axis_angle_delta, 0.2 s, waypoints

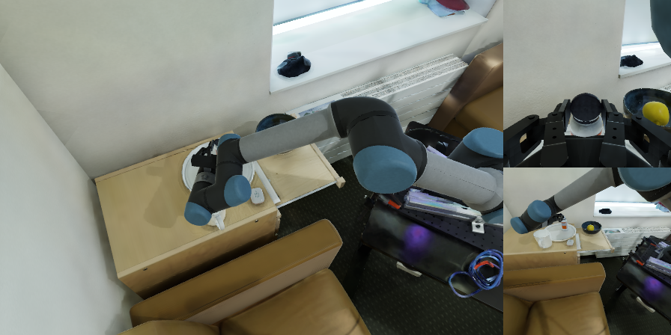R 727 291 169, 36 -91 -19, -93 -37 1, 36. Camera 306 805 1042, 27 -47 -84, -87 -49 0

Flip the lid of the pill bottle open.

position: 0.0 0.0 0.0; gripper: 0.5
